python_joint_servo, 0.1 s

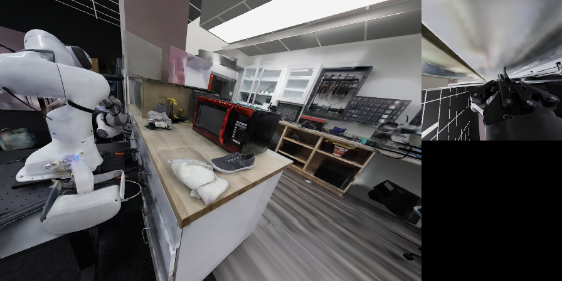R joints 104 65 -24 -107 -145 117 109, 678 -244 -119, 82 -56 -9, 0 16 -99, 10. Camera -663 -128 317, 69 -62 -36, -60 -78 19
arm.servo_j([1.808, 1.127, -0.423, -1.874, -2.536, 2.041, 1.904])
arm.gripper.move(0.010)

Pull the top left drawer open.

arm.servo_j([1.919, 1.087, -0.369, -1.917, -2.396, 2.019, 1.824])
arm.gripper.move(0.000)
